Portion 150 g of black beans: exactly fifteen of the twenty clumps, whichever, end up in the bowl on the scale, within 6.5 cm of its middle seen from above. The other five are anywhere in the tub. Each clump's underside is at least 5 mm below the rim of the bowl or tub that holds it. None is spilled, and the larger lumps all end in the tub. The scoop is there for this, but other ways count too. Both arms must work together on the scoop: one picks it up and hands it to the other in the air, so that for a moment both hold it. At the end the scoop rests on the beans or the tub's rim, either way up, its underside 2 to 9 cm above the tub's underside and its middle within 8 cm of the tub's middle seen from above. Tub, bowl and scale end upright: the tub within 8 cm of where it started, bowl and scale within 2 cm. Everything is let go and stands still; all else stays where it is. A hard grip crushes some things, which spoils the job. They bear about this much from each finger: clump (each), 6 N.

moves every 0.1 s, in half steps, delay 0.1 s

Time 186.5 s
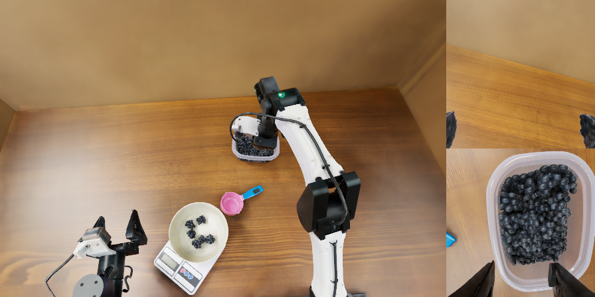C562 R526690355488598513514489598036 L429674294490508599596475512090

R505546520496486506500
R499540516496490506500
R497540516496492506500
R499544516496494506500
R499546516496496506500
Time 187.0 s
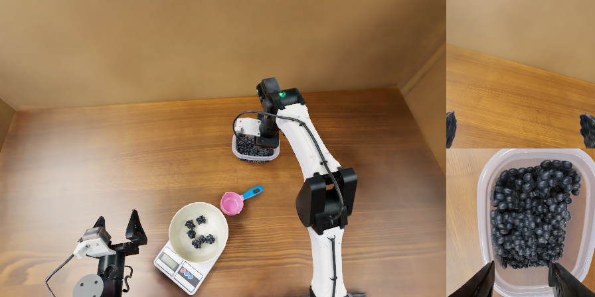C562 R527693357487598512507488599036 L429674294490508599596475512090

R499548514494496506500
R502548506492498506500
R502546504490498505500
R504540500490498505500
R504540498490498505500
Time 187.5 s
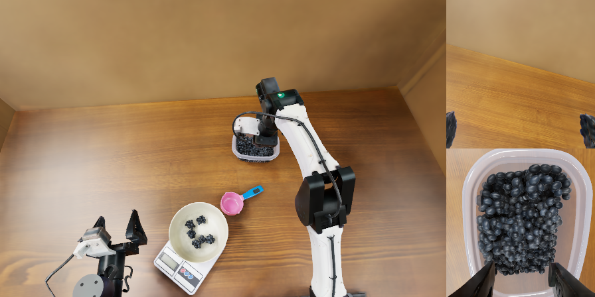C562 R526694359487598515507486599036 L429674294490508599596475512090

R504540498490498505500
R504540498490498505500
R504536498490498503500
R500524498494498504500
R498506500
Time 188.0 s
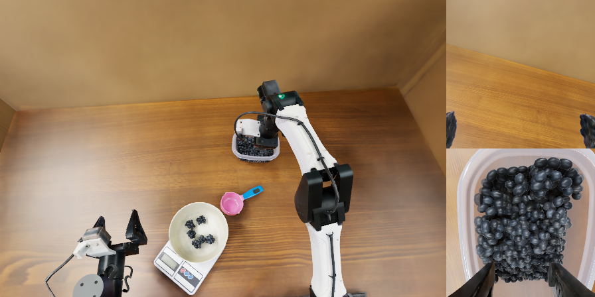C562 R527699359485598511507490599036 L429674294490508599596475512090

R498496500
R500494500
R500496500
R502496500
R502496500
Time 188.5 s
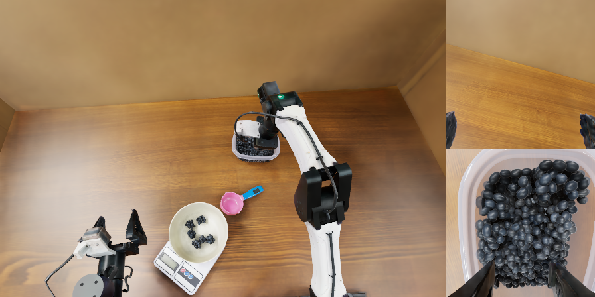C562 R526700359484598510506491599036 L429674294490508599596475512090

R502494500
R500494500
R500494500
R500494500
R500492502
R500492502
R500492502
R500492502
R500492502
R500492502
R500494502
R500494502
R492506494498498498495
R485518485494496498495
R485528489496496498500
R488540491
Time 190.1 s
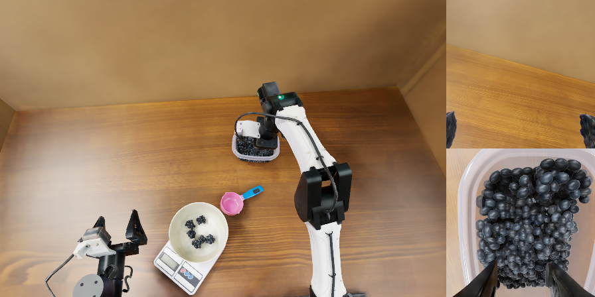C562 R527701359484598509506492599032 L429674294490508599596475512090

R486544493
R486544493
R484544495
R484548493494498498500
R487548489494498498500
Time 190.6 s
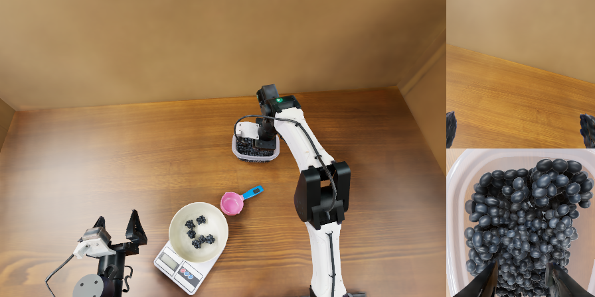C562 R526704360483598512506489599032 L429674294490508599596475512090

R487552487492498496500
R487550487490498495500
R487544489492498498500
R488548491492500498500
R488552491492500498500
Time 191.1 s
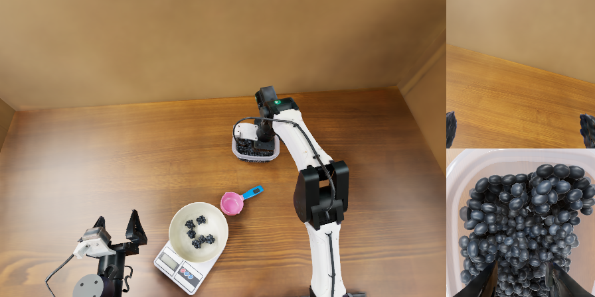C562 R525705361483598513505488599032 L429674294490508599596475512090

R491554489492500498500
R491554489490500497500
R493550488490500495500
R493548488490500495500
R493548488490500495500
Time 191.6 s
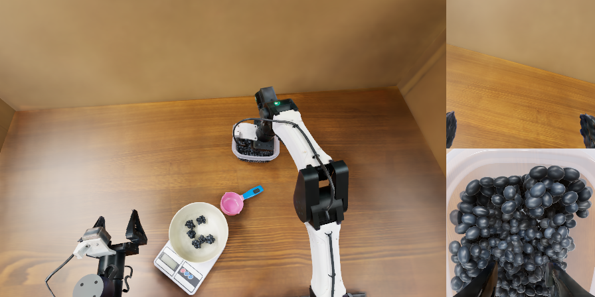C562 R525707362483597514505486599032 L429674294490508599596475512090

R493548486490500495500
R493548486490500495500
R493544486490500497500
R497530490492500498500
R500512496
hold
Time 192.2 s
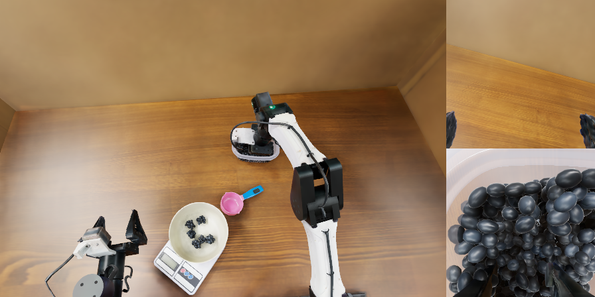C562 R524713360484598510505491599032 L429674294490508599596475512090

hold
hold
R500498500500500500487
R500498500500500500488
R500498500500500500494
hold
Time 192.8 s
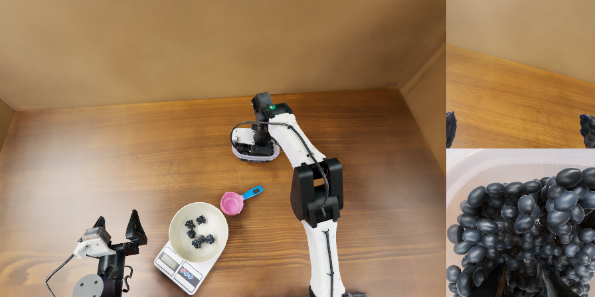C562 R524713360484598510505491599021 L429674294490508599596475512090

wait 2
R498490504502500500500
R498482506504500502500
R497470510508500502500
R497458512510500503500
R495442520516500505500
R495428528522500505500
R493410524520500505500
R491392520520500505500
R491394512514514505500
R492406502508526506500
R490422501508538508500
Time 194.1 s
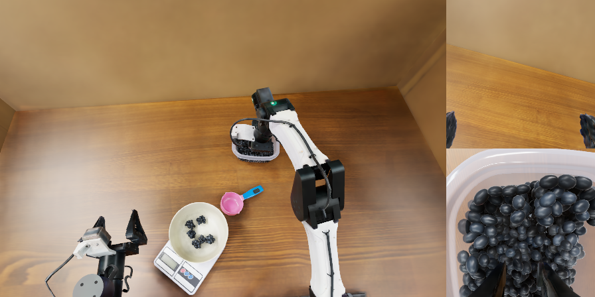C562 R523707360484598511508490599020 L429674294490508599596475512090

R490432505508546508500
R492434504508550508500
R492440502506554508500
R492444500505554510500
R494450498503554510500
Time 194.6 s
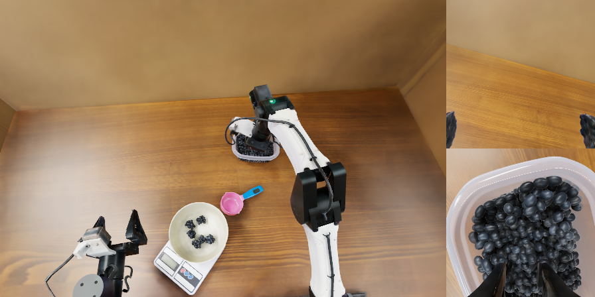C562 R522702359485598513538493592020 L429674294490508599596475512090

R492452500503554510500
R492452502503556510500
R492452502505556510500
R492450502505556510500
R492448500505554510500
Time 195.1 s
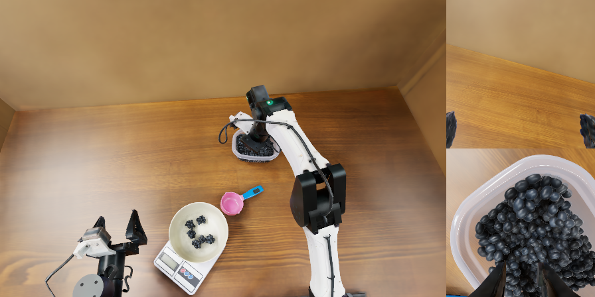C562 R520701358486598515564497577020 L429674294490508599596475512090

R492448502505554510500
R492450502505554510500
R494450502505556510500
R494450502506556508500
R494448502508556508500
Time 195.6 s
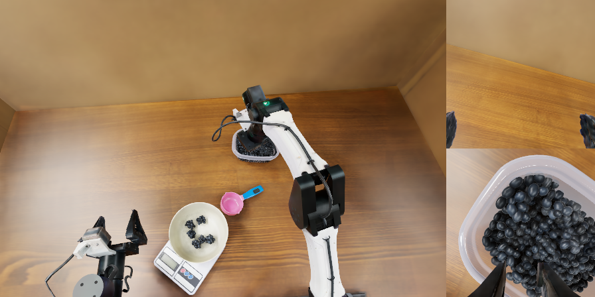C562 R519700358488598516585502552020 L429674294490508599596475512090

R494448502507556510500
R494446500507556510500
R494448500505556510500
R494450500505554510500
R496450498503554510500
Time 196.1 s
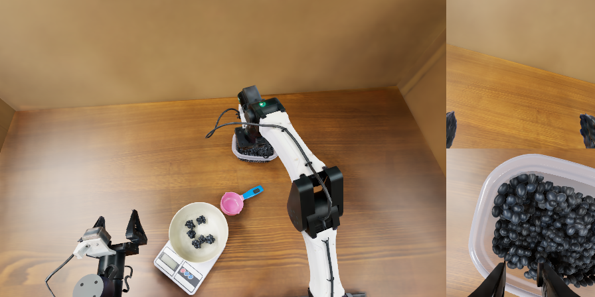C562 R517699357491598518598505521020 L429674294490508599596475512090

R498450496504556508500
R500448500506540506500
R498446508510526505500
R499446512514512505500
R499448514514506503500
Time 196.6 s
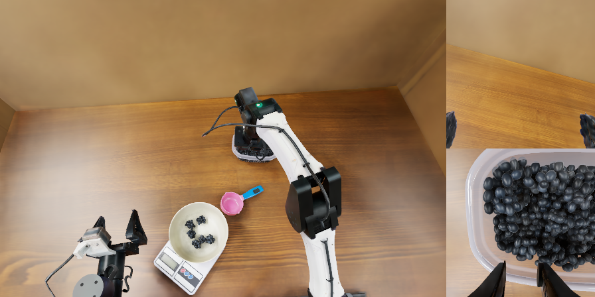C562 R517699355493599515600507496020 L429674294490508599596475512090

R499452510512504503500
R499452510512502503500
R499452510512502503500
R498460508510500503500
R500474506508500500500
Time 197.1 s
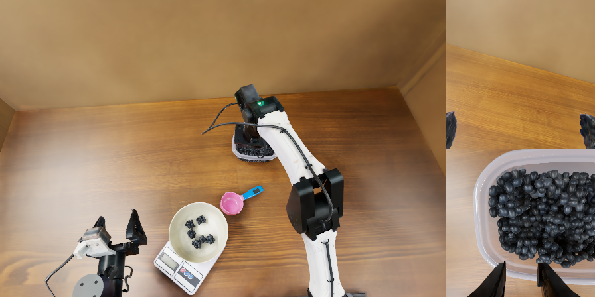C562 R516694356493598519599509494020 L429674294490508599596475512090

R500496500
R500508496
R500512496
R502512496
R502512496
R502510496
R502510496
R502510496
R502510496
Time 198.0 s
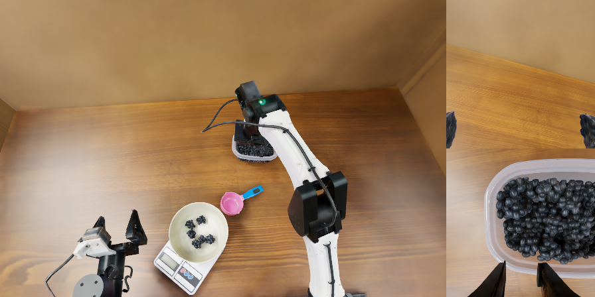C562 R516691357493597522599509494020 L429674294490508599596475512090

R500508498
R500504500
hold
hold
R502502504500484498517
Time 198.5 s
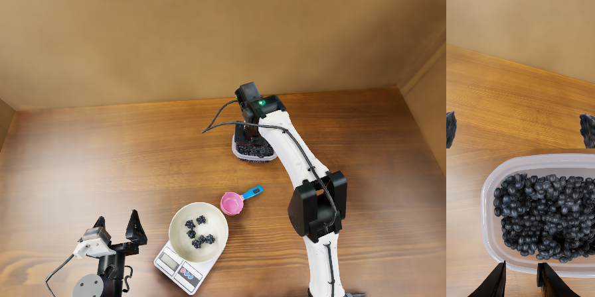C562 R517692356493598521599508494020 L429674294490508599596475512090

R506504504502468494517
R508504506502454492509
R512504507503446490500
R512506507501444490500
R512506507501442490500
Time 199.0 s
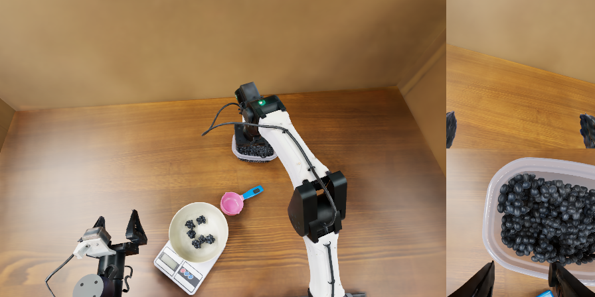C562 R516692356493597521599504513036 L429674294490508599596475512090

R513506511503442490500
R515508513503442490500
R515508513501440490500
R513510513501440490500
R513510515500440492500
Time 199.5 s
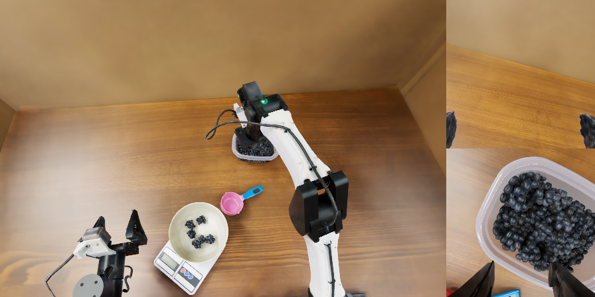C562 R519692356494598520587496549036 L429674294490508599596475512090

R513514513500442492500
R513516513500442492500
R513516511499442490500
R513518511499440490500
R513518513499440490500
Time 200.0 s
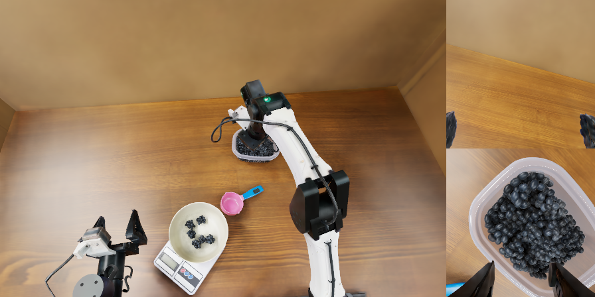C562 R520692357494598519566489575036 L429674294490508599596475512090

R515516513499442490500
R515516513500442492500
R515516513500442492500
R516518509499442490500
R516522505497440490500
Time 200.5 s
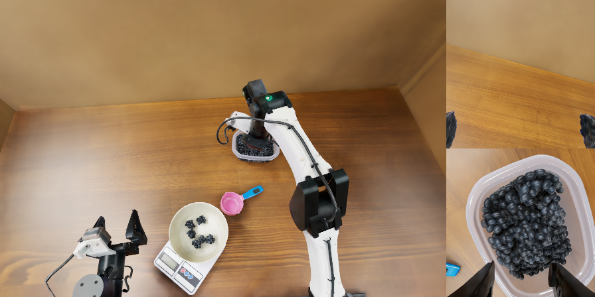C562 R522693357495598518539486591036 L429674294490508599596475512090

R516524503495440490500
R516526507496454492500
R513526513498468496500
R513530515498480498500
R513534515498486500500
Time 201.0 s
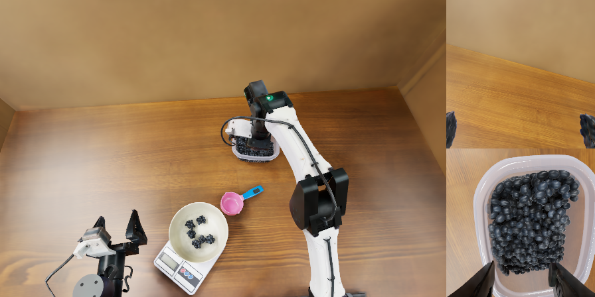C562 R523694357495599516511485598036 L429674294490508599596475512090

R513540515498488500500
R514540509494490500500
R512536501492494500500
R510532501492496500500
R510530501492496500500
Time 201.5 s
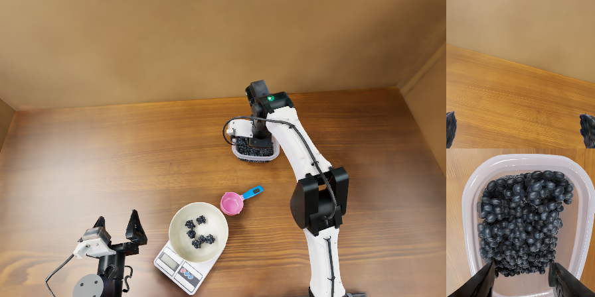C562 R524695359495598518507483598036 L429674294490508599596475512090

R510530501492498500500
R510530501494498500500
R508524500
R504512500
R500506502
